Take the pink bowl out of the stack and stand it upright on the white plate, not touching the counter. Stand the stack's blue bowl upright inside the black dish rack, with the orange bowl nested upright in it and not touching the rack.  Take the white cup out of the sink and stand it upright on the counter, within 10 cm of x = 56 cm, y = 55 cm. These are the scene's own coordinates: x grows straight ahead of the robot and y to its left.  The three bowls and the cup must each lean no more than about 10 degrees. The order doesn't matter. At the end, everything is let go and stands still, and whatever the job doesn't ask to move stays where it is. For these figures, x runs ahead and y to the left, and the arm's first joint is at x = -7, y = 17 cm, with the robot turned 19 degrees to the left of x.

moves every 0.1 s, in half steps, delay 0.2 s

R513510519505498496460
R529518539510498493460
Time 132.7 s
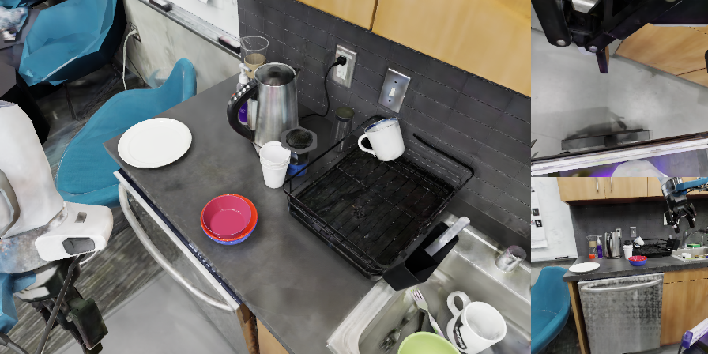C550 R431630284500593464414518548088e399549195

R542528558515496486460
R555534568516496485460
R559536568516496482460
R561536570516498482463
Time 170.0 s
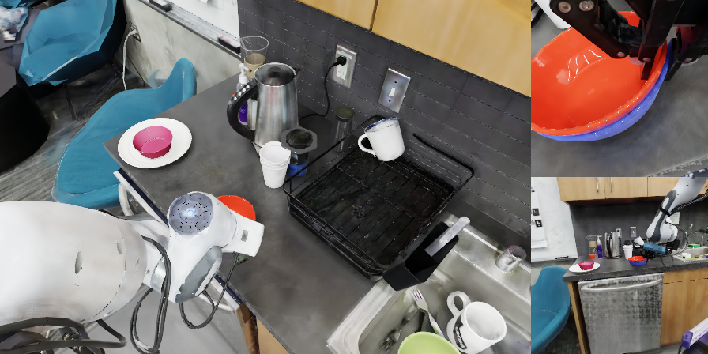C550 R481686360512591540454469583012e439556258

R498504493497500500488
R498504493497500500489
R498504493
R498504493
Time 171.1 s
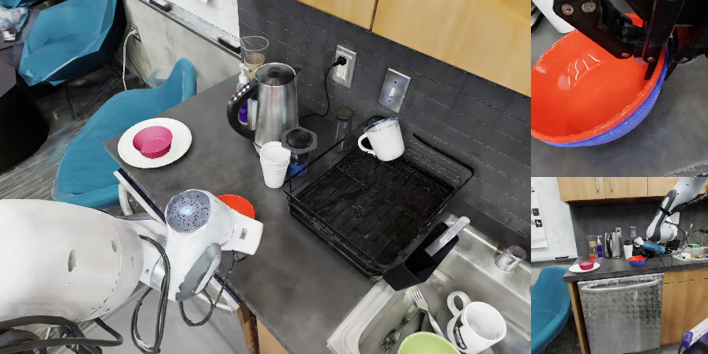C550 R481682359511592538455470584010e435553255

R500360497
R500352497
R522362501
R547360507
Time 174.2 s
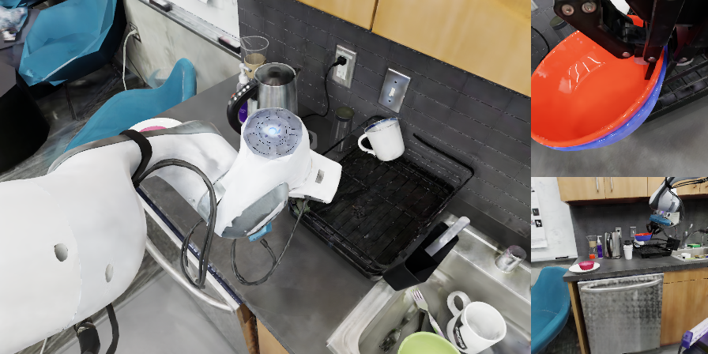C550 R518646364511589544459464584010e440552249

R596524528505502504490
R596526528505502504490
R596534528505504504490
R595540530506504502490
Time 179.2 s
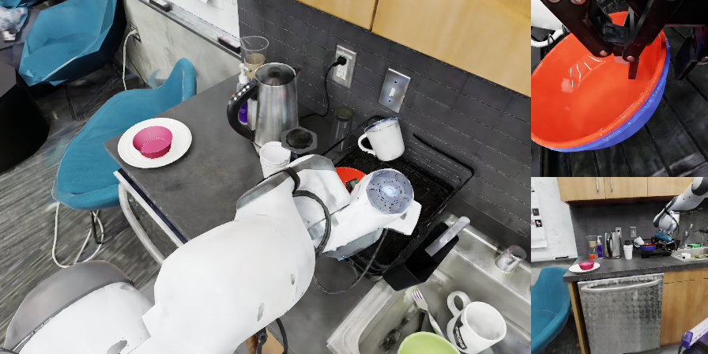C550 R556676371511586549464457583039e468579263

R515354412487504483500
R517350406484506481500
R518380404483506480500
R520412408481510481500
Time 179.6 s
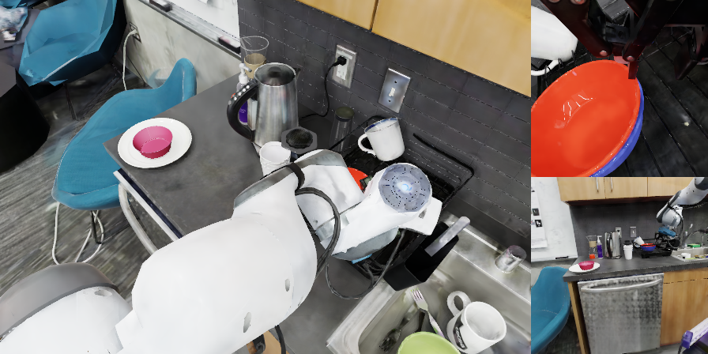C550 R564658360521586547461463585039e464572259

R522440412483510483500
R511462434487510488500
R517474436488510489500
R526478435489510487500
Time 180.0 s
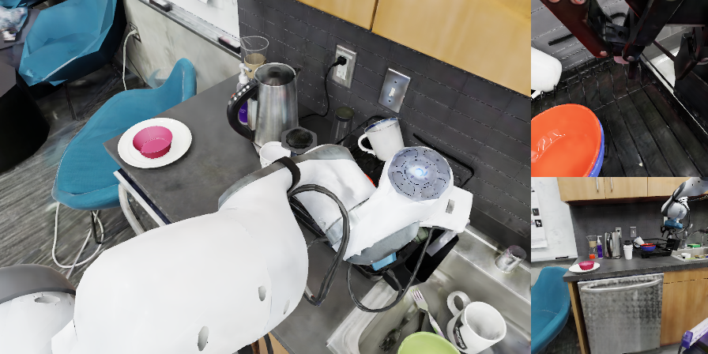C550 R571650349530587540461473588039e461567256

R535480429491510486500
R543486425492510484500
R545492426492510484500
R545496426492508484500
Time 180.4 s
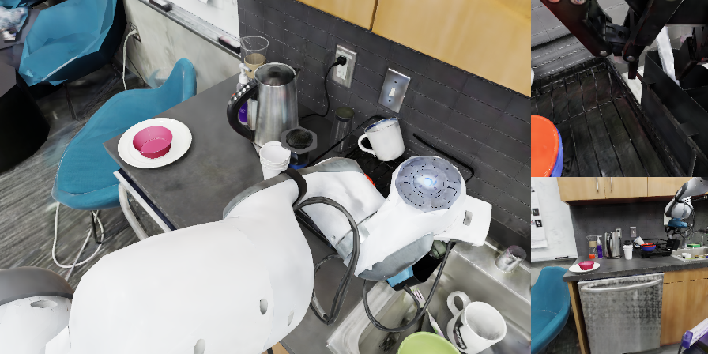C550 R578650340536586535462480590039e461566255

R548500428492508484500
R551504431492506484500
R554508433492506484500
R555514436493506482500
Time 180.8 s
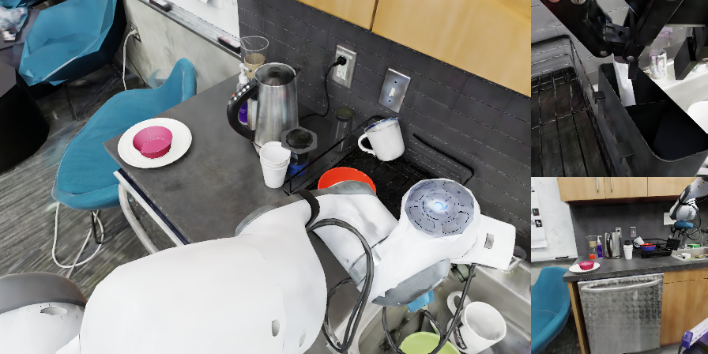C550 R588652328545584529464488593039e463567254

R558518438491506481500
R556520442491504481500
R556528447493504482500
R556534454495504484500
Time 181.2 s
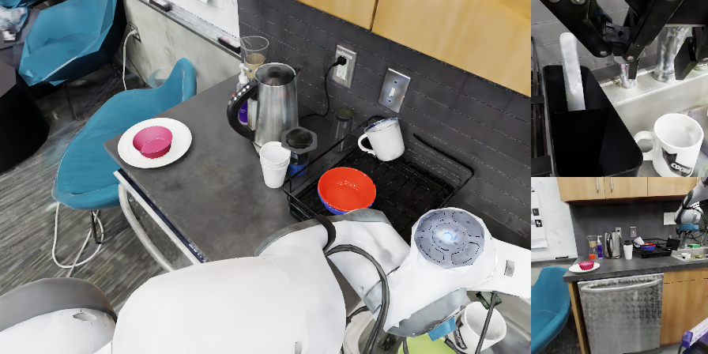C550 R598657317553581523466495594039e466571254

R558538458493504485500
R559546467496504489500
R561552475500502493500
R562554484
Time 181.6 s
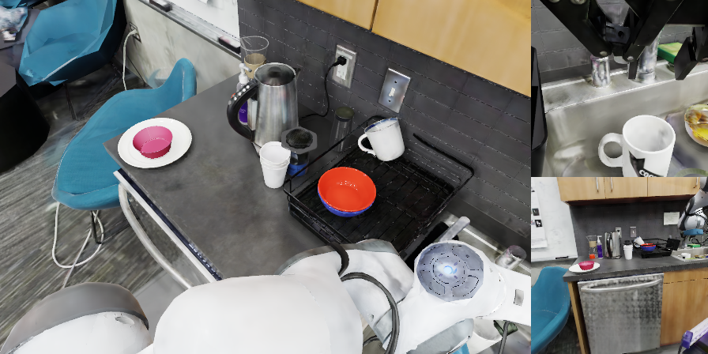C550 R605666309558579519468501595039e471576255

R563560489
R560562497
R555558503
R546540509504498495500
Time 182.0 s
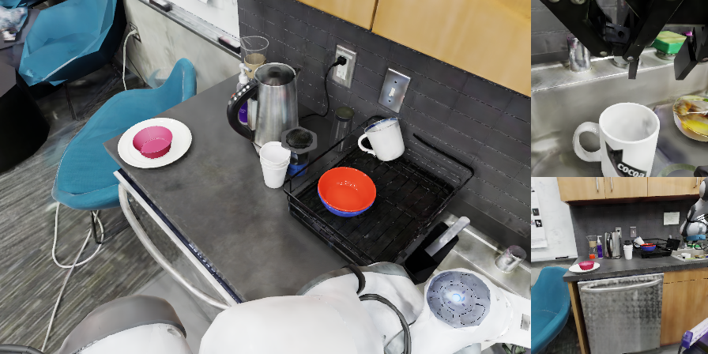C550 R612678304558579518469502595039e477585255

R539528511505498496500
R535518513505498496500
R531512513505498496500
R529508511
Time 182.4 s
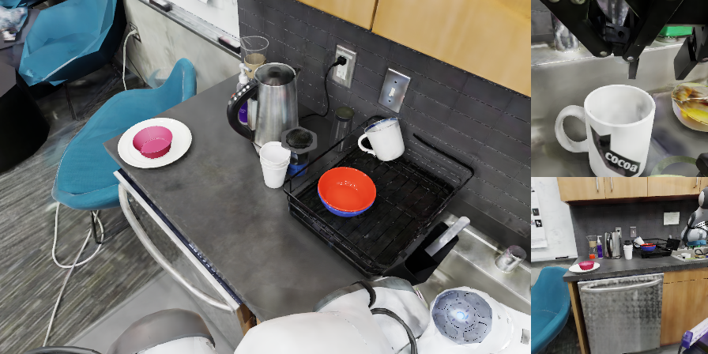C550 R616686304559579518468502595039e481593255

R526506512
R524502511
R522500511
R520498510
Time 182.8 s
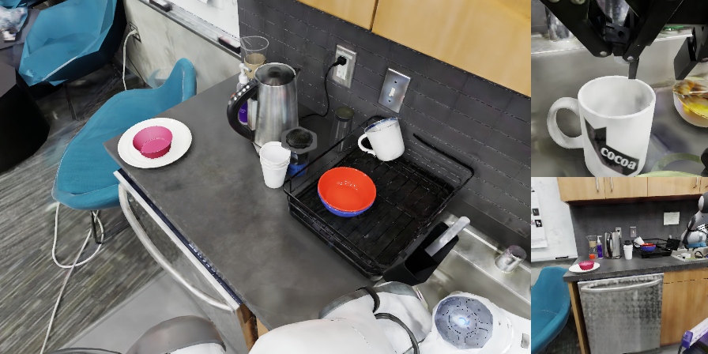C550 R618690304559579518468502595039e483597255

R520496510
R519494511
R516488512
R513484512
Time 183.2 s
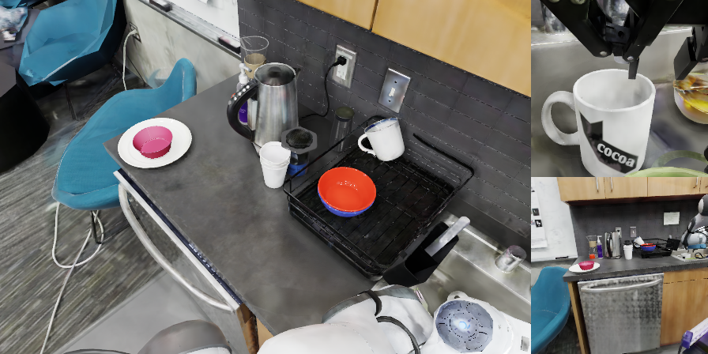C550 R619693303559579518468502595039e484599255

R512480511
R510478510
R510478510
R507482508
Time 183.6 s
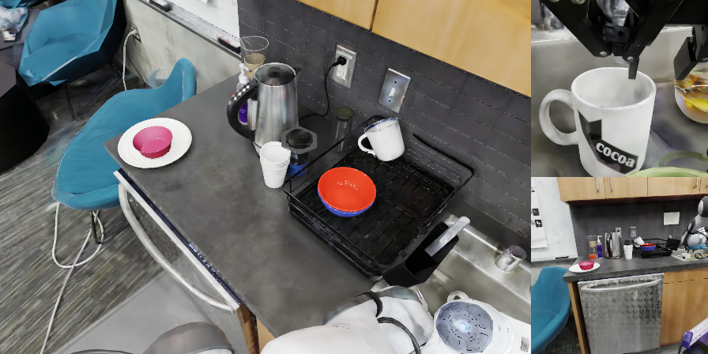C550 R620693304559579518468502595039e485601255

R505490504
R500496503
hold
hold
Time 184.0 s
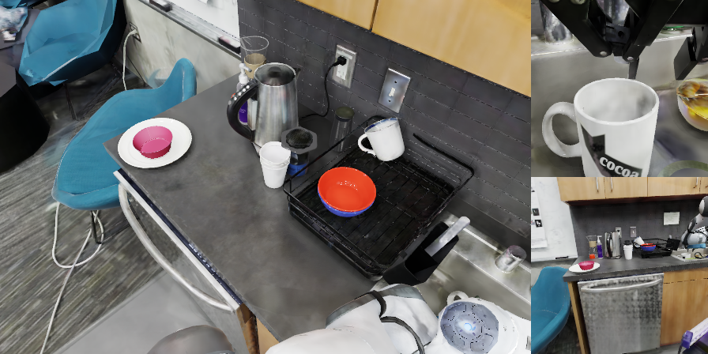C550 R621691305560578520468500595039e485601254

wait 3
R502518497
R504536495
R508552496
R514560498
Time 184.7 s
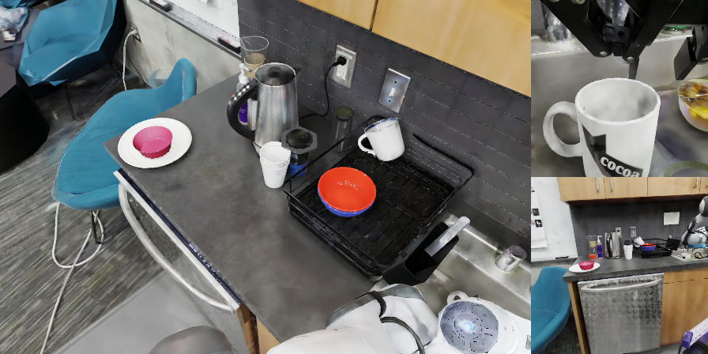C550 R621692305559578520467500595039e485602254

R519564501
R522566507
R520546507
R520526507
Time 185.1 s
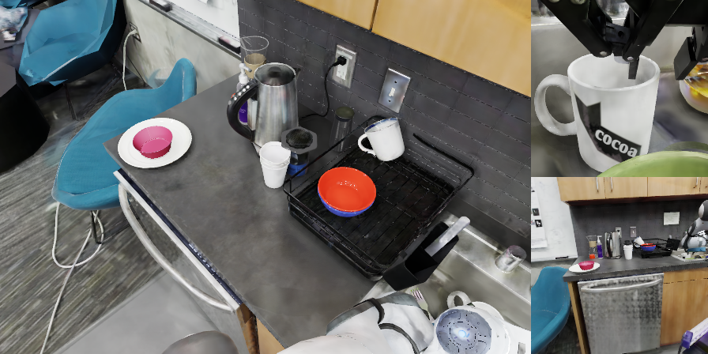C550 R621702304558579519467501595039e487608254

R515508506
R509504504
R506504502502502501460
R505502504502502501460
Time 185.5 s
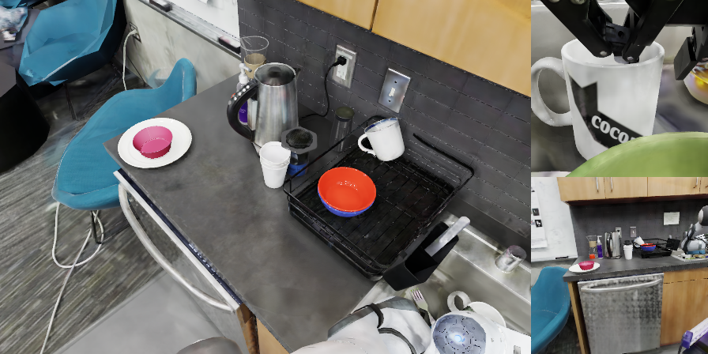C550 R623704304559578520467501595039e488612254

R503502502502502501463
R502502501502502501473
R500504497500502503482
R498506496500502503489
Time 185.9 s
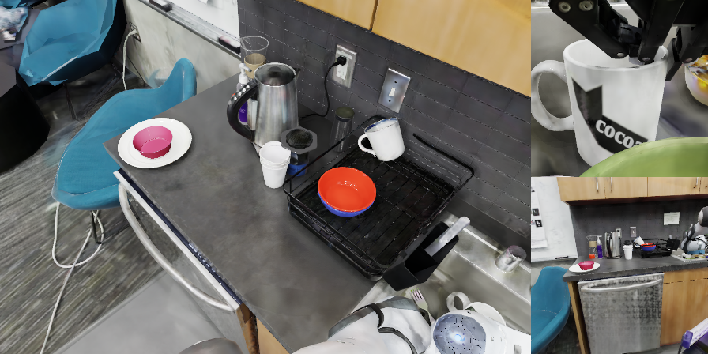C550 R623704305560577520467500595011e488613254

R498506496499502502489
R498506496499502502489
R498506496
R498506496
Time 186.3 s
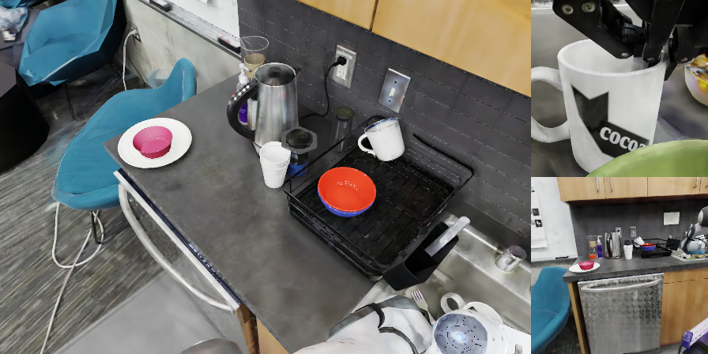C550 R624704305560578520468500595011e488613254

R498506496
R497506498
R497474498
R497442498
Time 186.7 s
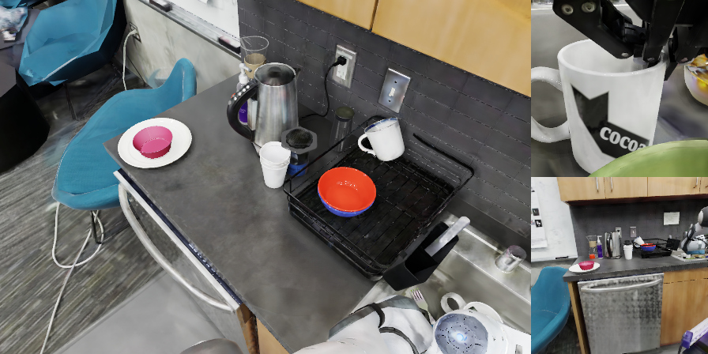C550 R624704305560578520468500595011e488613254

R491404496
R488364496
R476324495
R472348497
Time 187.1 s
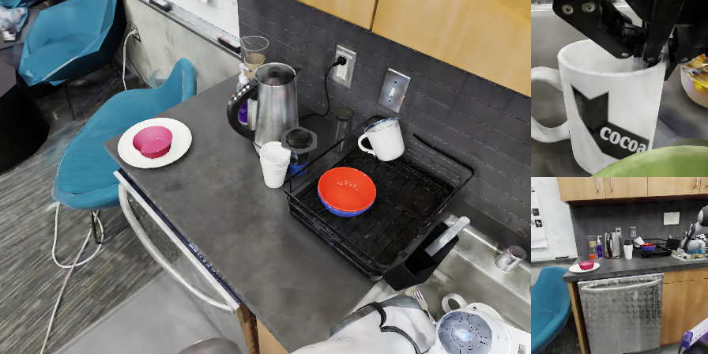C550 R624698304559578519469501595011e487608254

R457340491
R433352480
R411356469
R417386474
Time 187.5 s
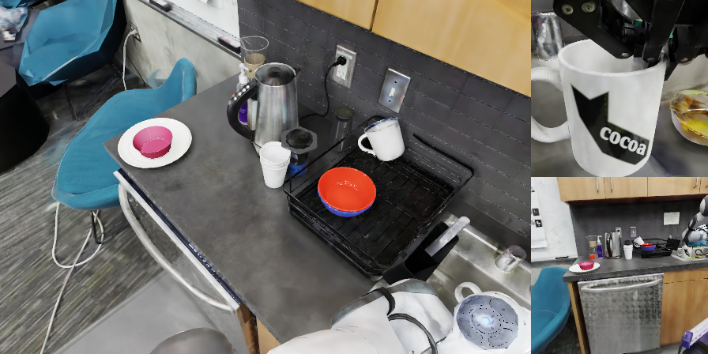C550 R623682303560578519470500595011e484596252

R408400470
R401410466
R417428474501494496490
R437438484499494494490
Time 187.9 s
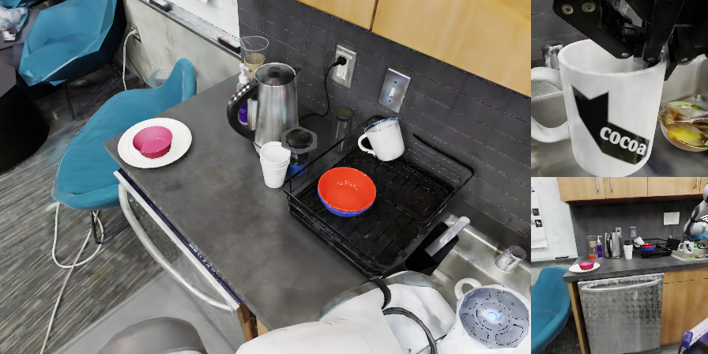C550 R614670298558580518471499596011e477582250

R455448494500494493490
R470452500500492493490
R478454503502492491490
R482454507500492490490
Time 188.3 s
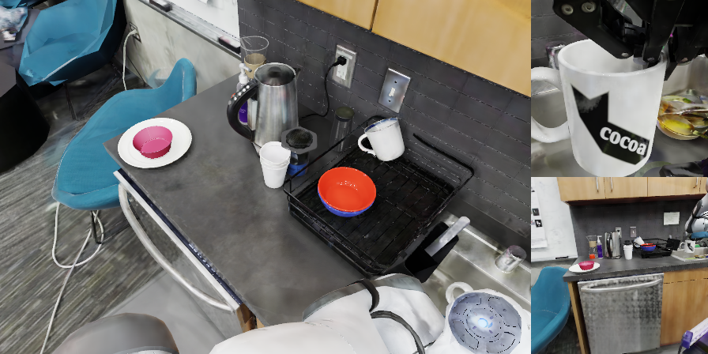C550 R609669296557580518471499596011e474576248

R482458507500494493490
R482470504
R486484502
R493496500
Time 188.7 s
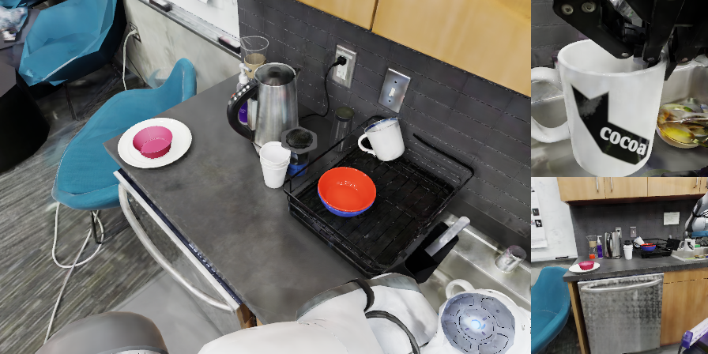C550 R608663297559578519469500595011e472573248

hold
R506506499
R507506500
R509502502
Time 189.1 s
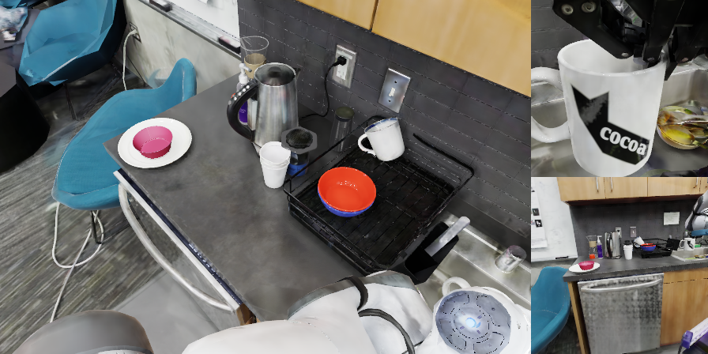C550 R606663296559578520468500595011e470571247

R509502502
R509502502
R509502502
R509502502
R490488483500498500490
R471472466500494500490
R452458450500492500490
R427448441500490500490
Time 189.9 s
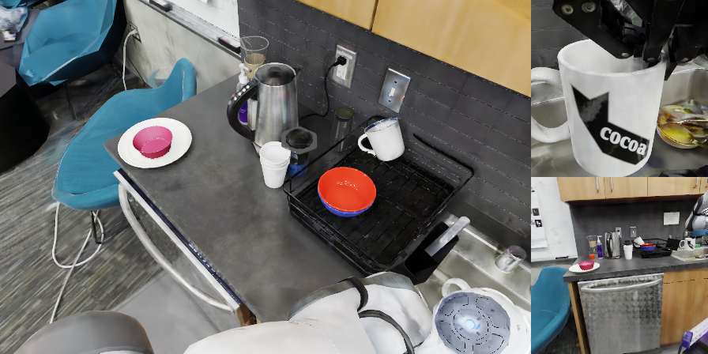C550 R607662295560578520468501595011e470570246

R408442440500488503490
R410452454499490504490
R400454464499488504490
R391456472499488504490
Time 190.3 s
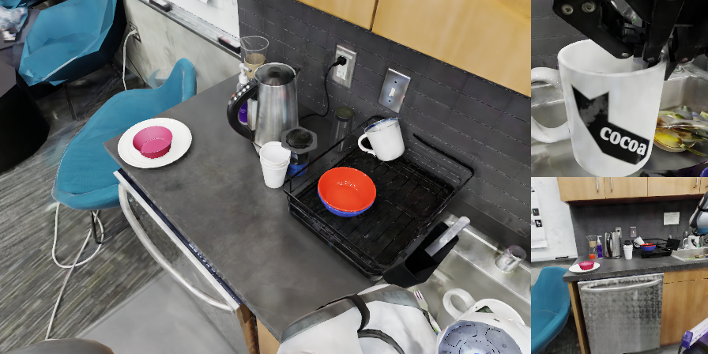C550 R600655287559577523462501593011e465563238

R385456475499486504490
R398464477500490503490
R393468486500490503490
R388472497498488503490
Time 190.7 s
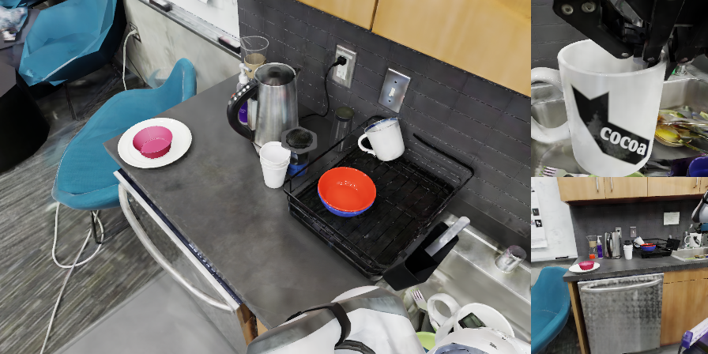C550 R589649285557577528456500590011e456556232

R381474507498488503490
R402480505498490503490
R403482513498492503490
R405488522496492502490
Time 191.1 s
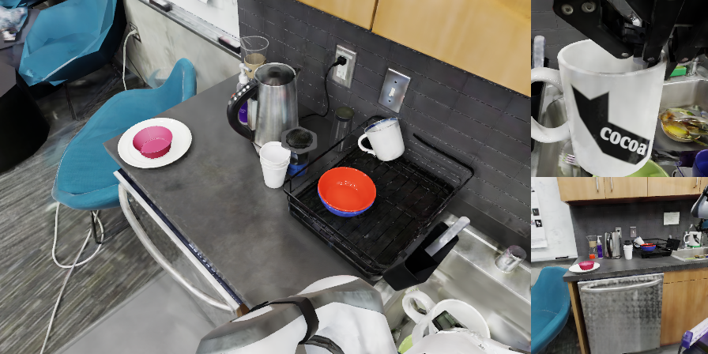C550 R577645287555577532451500587011e448551230

R399490532498490503490
R398492544498490503490
R400494548499490502490
R403496550497492500490
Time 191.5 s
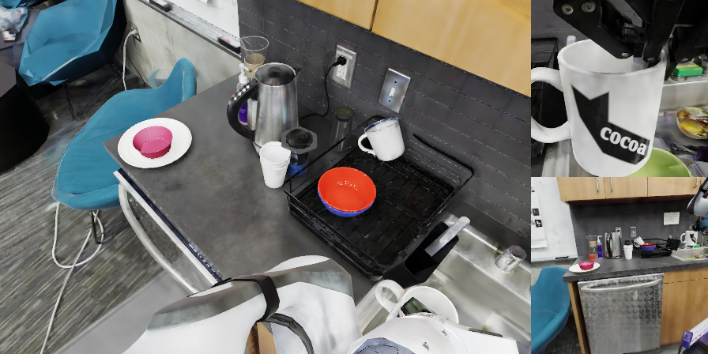C550 R568644293553577534446499584011e441548232

R408498551497492500490
R410498555497492500490
R412498555500494503490
R414496556500496503490
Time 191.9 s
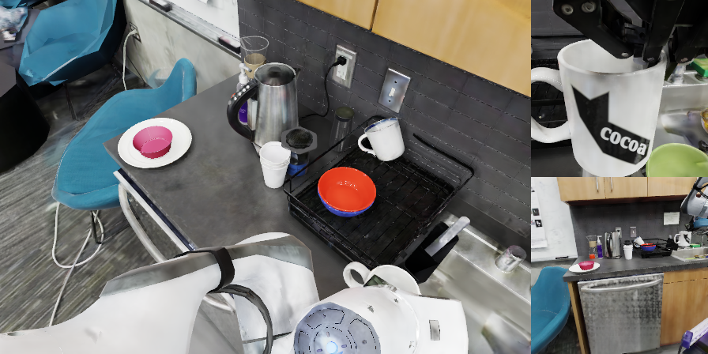C550 R556644304551578537440501580011e435547234

R414496556502498501490
R414496556502498501490
R415496554500498503490
R416496553500498503490
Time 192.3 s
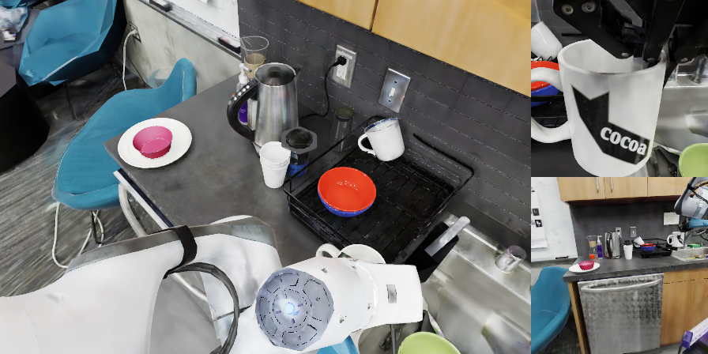C550 R544644316548578541435500576011e430546236

R419496552499498502490
R421498553500496500490
R421498553500496500490
R422498552500498500490
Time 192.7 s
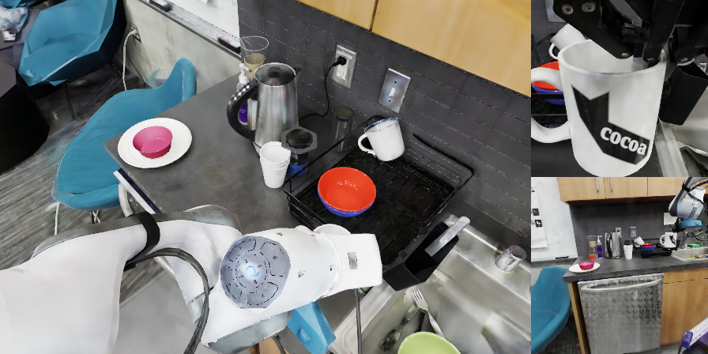C550 R535643326546578543432500573011e427545237

R422498552499498502490
R423498550499498502490
R427500548499498502490
R431500546499500502490
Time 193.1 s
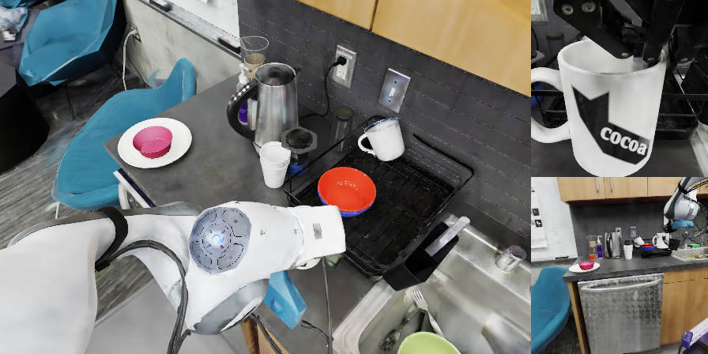C550 R522643339543578546427500568011e425545238

R433502547499500502490
R436502547500500500490
R436504550500500500490
R440504555500500500490
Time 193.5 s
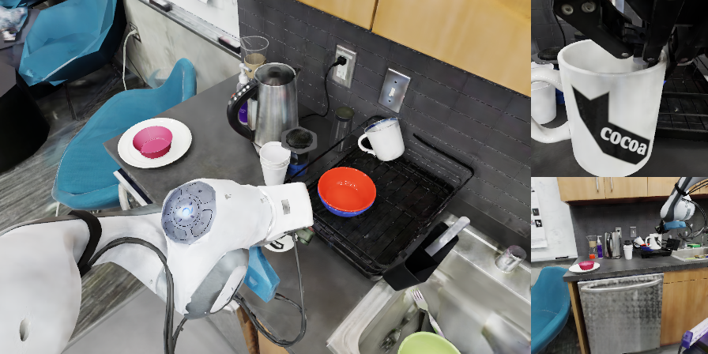C550 R512644347541578547424500565011e424545239

R442504559500500503490
R445506561502500504490
R450508565501498506490
R449510569501498506490
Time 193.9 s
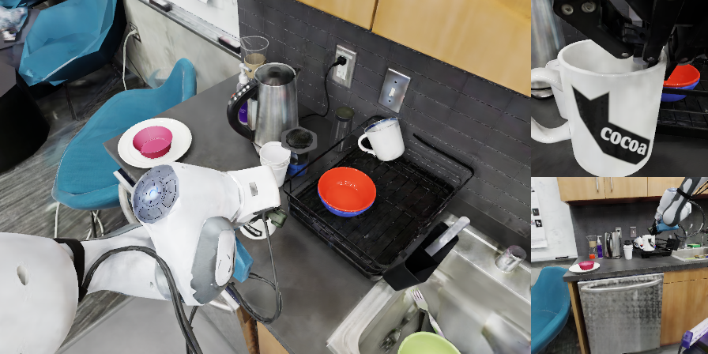C550 R501645356540577549421502561011e427546240

R447514572501498506490
R444520576501498506490
R443522574499496504490
R444526576500496503490
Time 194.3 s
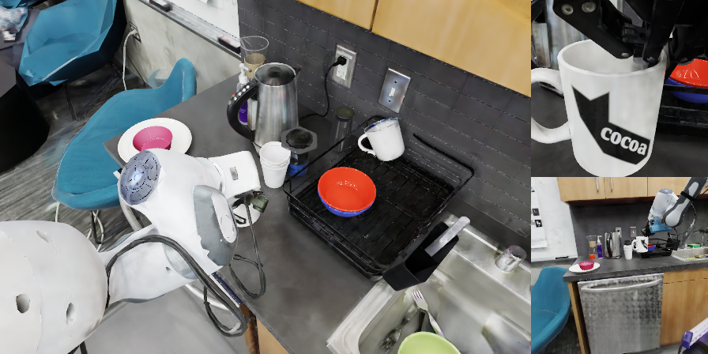C550 R492647366537578551418501557011e434548240

R445528574500496503490
R447532575500496503490
R447536575500496503490
R446538577500496503490
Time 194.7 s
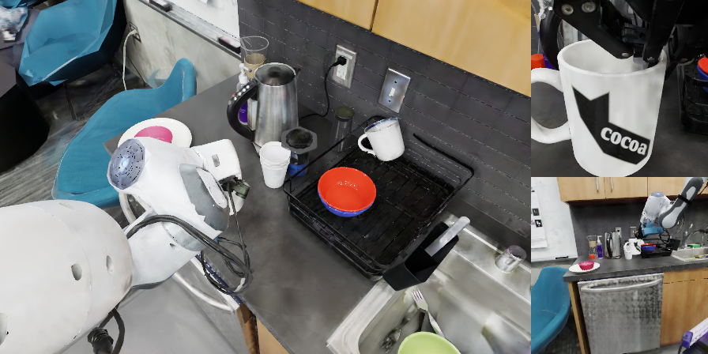C550 R481651377533578553415501552011e442552245

R446540577500496503490
R446542577499496502490
R445542578500496500490
R443542577500496500490
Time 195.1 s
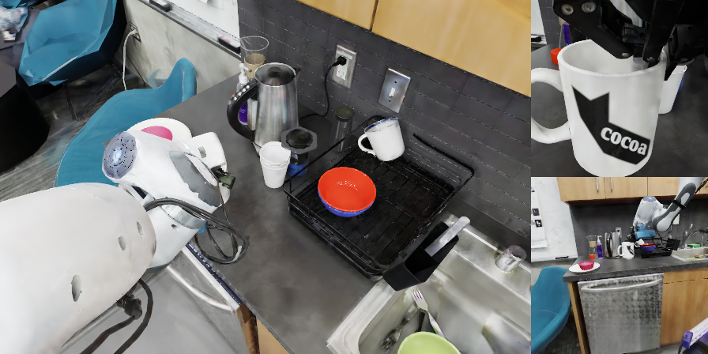C550 R473656386530578555412500548011e447556251

R462530559
R469534549
R475534541502502501490
R477536538
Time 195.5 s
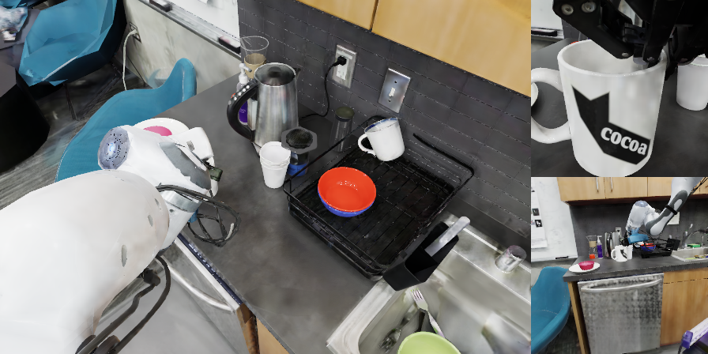C550 R465661395528578555411500545011e451561258

R475536534500502500490
R477532531
R481524526
R487520521
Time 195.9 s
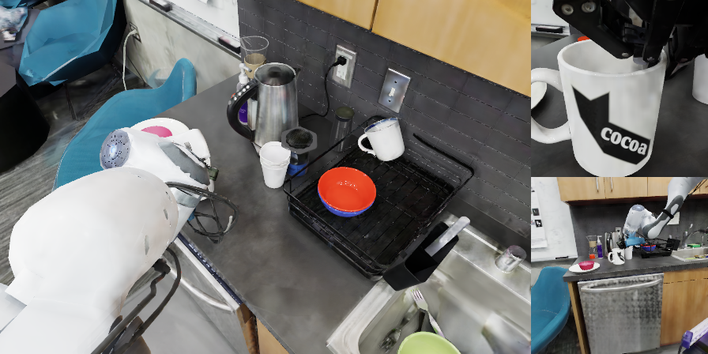C550 R462666399526579556410499544011e453565262

R492518514
R494518511
R496520509
R494522508
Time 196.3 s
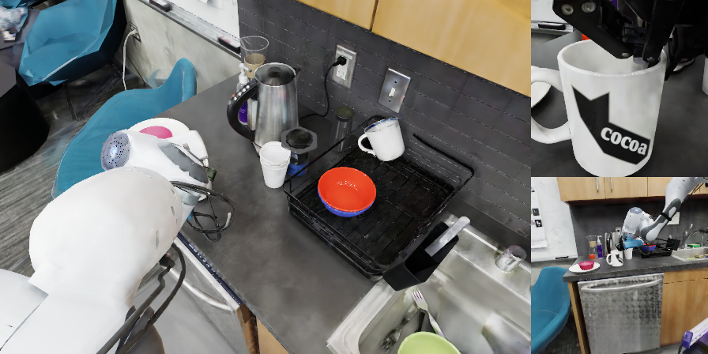C550 R461669400526579556410499543011e454567264

R494518508
R494512508
R494510505
R493510502
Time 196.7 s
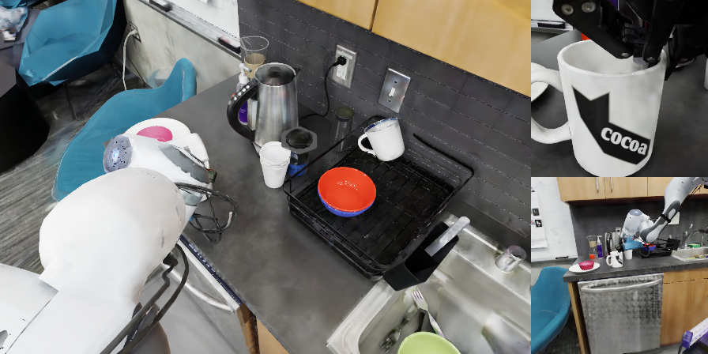C550 R461670401526578556410499544011e454568265

R494510501
R494510501500502497529
R494510498498502499529
R496510495498500499528
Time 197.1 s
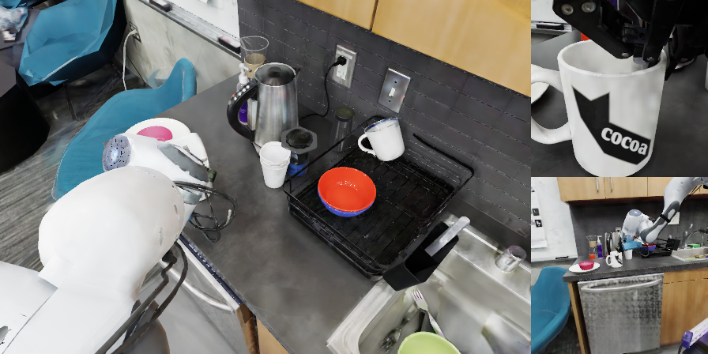C550 R460670402527578556410499545011e454568266

R500508493498500499519
R503506492498500499510
R502506494
R499504494
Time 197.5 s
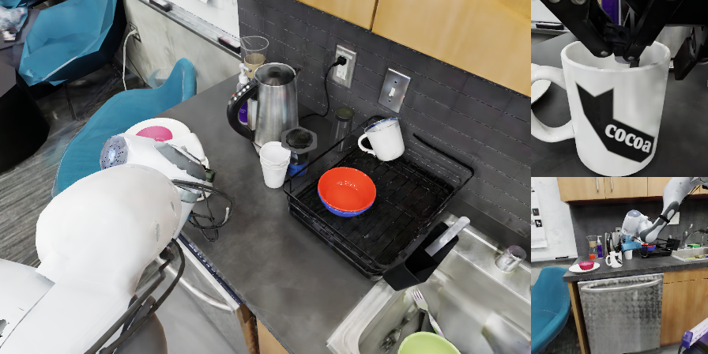C550 R460671402528578556411500545040e453569267

R498502496
R496502495
R496502495
R498502496
hold
